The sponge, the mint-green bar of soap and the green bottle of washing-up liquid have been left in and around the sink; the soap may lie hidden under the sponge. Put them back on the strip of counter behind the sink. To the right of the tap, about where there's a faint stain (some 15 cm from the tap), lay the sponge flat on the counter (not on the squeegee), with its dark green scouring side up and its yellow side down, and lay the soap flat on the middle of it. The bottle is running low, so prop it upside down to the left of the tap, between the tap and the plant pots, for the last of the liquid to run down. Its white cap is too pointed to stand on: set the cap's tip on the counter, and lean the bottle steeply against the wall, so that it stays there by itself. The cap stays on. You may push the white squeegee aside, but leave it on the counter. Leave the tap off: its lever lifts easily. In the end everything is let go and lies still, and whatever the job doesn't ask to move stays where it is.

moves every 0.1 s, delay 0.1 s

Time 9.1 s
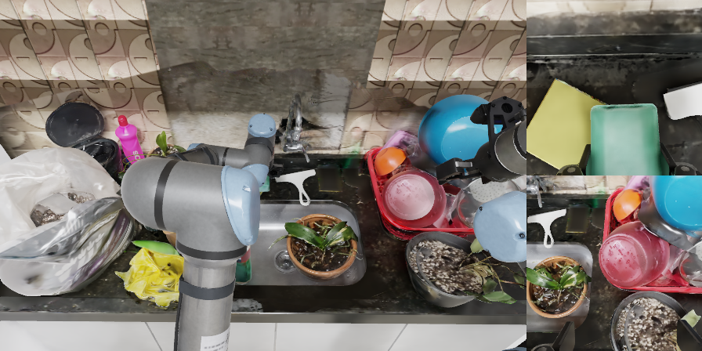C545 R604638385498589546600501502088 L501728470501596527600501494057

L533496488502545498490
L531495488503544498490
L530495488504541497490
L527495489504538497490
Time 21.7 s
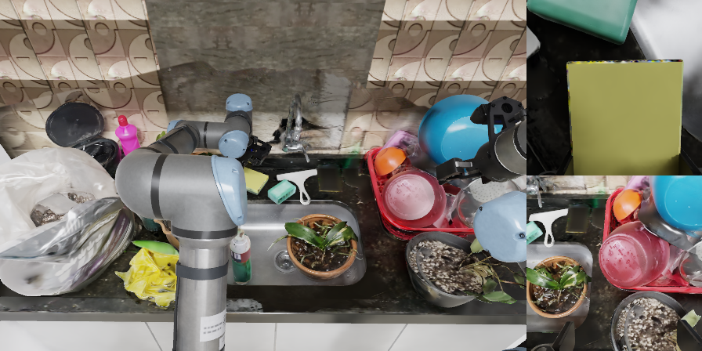C545 R604638385498589546600501502088 L485730473500600500452500412081

L500493499
L500495499
L500496500
L500496500
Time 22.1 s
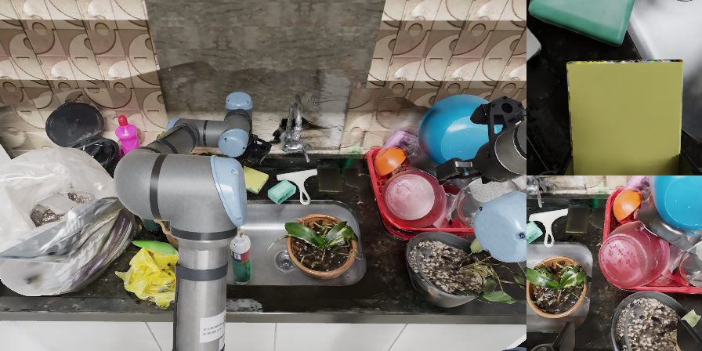C545 R604638385498589546600501502088 L485728473500600500452500412081

L501497500
L501497500
hold
hold
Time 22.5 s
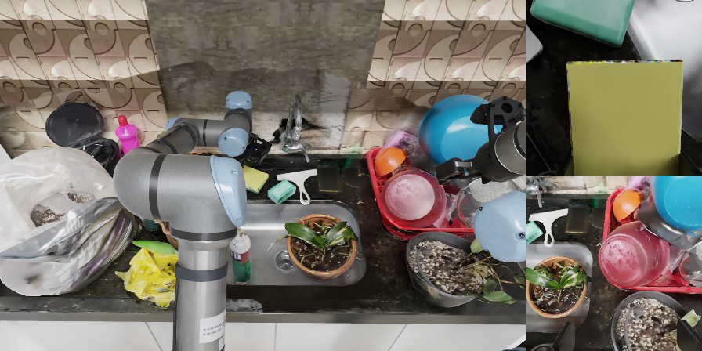C545 R604638385498589546600501502088 L485727473500600500452500412081

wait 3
L498498498
L493489490498501497490
L486476477495502493490
L477459459493503488490
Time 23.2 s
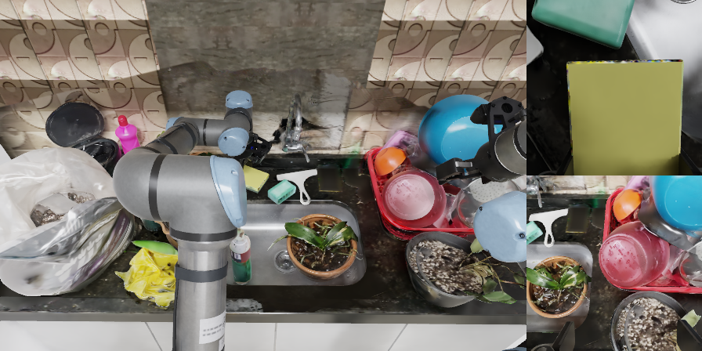C545 R604638385498589546600501502088 L485726472500600500452500412081

L470442441491503482490
L467426422490504477490
L468413404490504471490
L476430422493503476490
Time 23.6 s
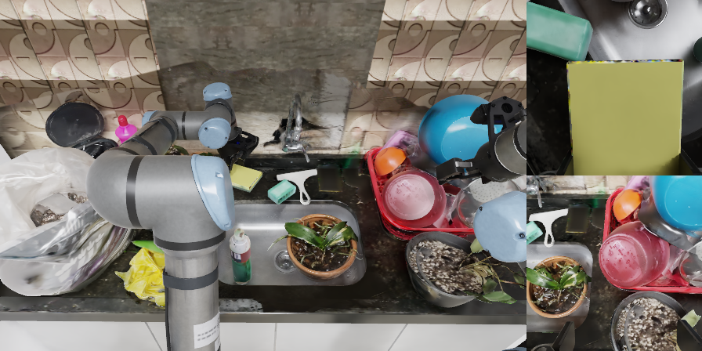C545 R604638385498589546600501502088 L479713459514599493449501414082

L481423411495502472490
L488418401497500468490
L493434420498500474490
L499426409501498469490
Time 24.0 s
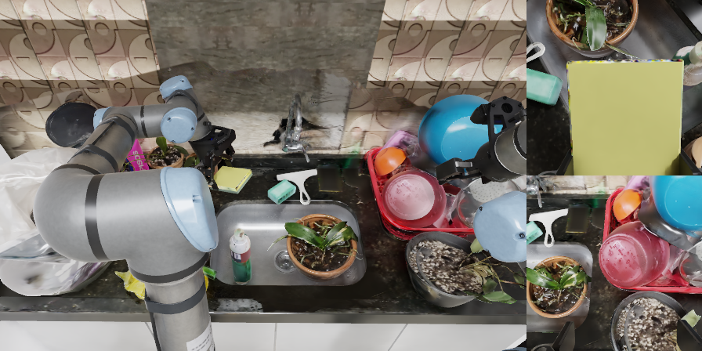C545 R604638385498589546600501502088 L474694437536592488448509415082

L508422403505496466490
L516415395509493461490
L515433417509493469490
L522435421513490468490
